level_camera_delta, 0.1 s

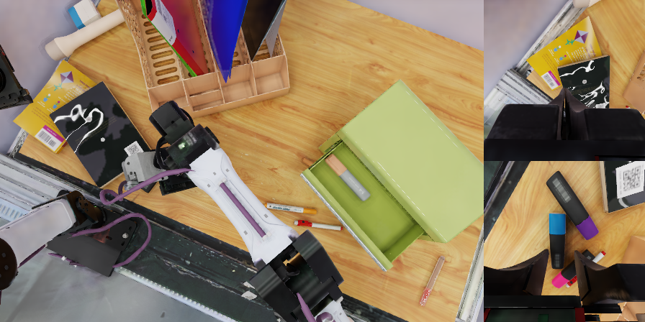R -131 722 93, -45 88 -14, -31 -1 95, 48. L -436 596 231, -15 90 40, 93 0 36, 0. Camera 749, 0 99 16, 100 0 0

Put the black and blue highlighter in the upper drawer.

R504511497499502497501 L500500500
